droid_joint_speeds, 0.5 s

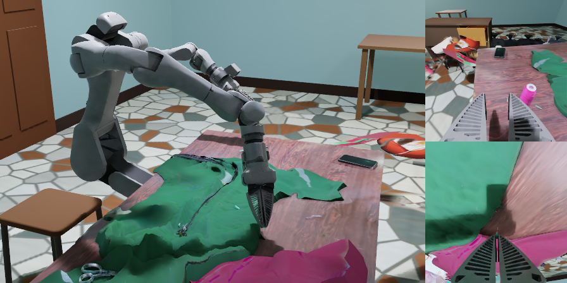R joints 31 -23 -138 -62 -2 -10 62, 702 -382 73, 29 -51 -81, 84 54 -4, 4. L joints 127 41 -65 -134 -62 50 -16, 422 472 168, 81 -11 -58, -14 -99 0, 48. Camera 1014 -1666 808, -32 88 -34, 94 34 0

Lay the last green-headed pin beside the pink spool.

[0.16, 0.00, 0.03, -0.28, 0.00, 0.23, 0.00, 1.00, 0.00, 0.00, 0.00, 0.00, 0.00, 0.00, 0.00, 0.59]
